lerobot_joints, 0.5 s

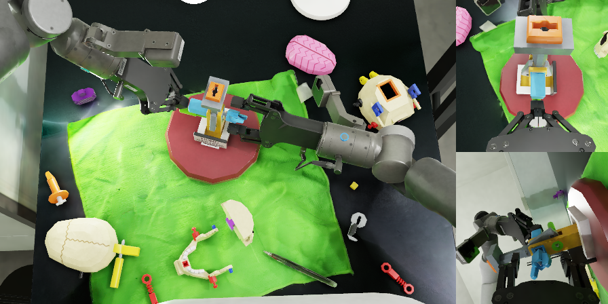R joints 28 32 -62 -61 131 49 27, 421 -3 94, 28 96 0, -32 10 -94, 58. L joints -79 33 114 -60 -53 -14 -61, 445 84 94, -18 -68 -71, -97 26 0, 0. Camera 105 19 891, 30 -1 -95, -3 -100 0
{"right_j1.pos": 27.9, "right_j2.pos": 32.3, "right_j3.pos": -62.3, "right_j4.pos": -61.5, "right_j5.pos": 131.2, "right_j6.pos": 48.8, "right_j7.pos": 26.9, "right_grip.pos": 80, "left_j1.pos": -79.2, "left_j2.pos": 32.5, "left_j3.pos": 114.5, "left_j4.pos": -59.6, "left_j5.pos": -52.7, "left_j6.pos": -14.2, "left_j7.pos": -60.9, "left_grip.pos": 0}

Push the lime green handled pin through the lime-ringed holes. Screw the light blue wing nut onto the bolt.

{"right_j1.pos": 27.5, "right_j2.pos": 32.6, "right_j3.pos": -63.3, "right_j4.pos": -62.7, "right_j5.pos": 108.7, "right_j6.pos": 33.8, "right_j7.pos": 43.3, "right_grip.pos": 81, "left_j1.pos": -79.1, "left_j2.pos": 32.4, "left_j3.pos": 114.4, "left_j4.pos": -59.6, "left_j5.pos": -52.9, "left_j6.pos": -14.5, "left_j7.pos": -61.0, "left_grip.pos": 0}
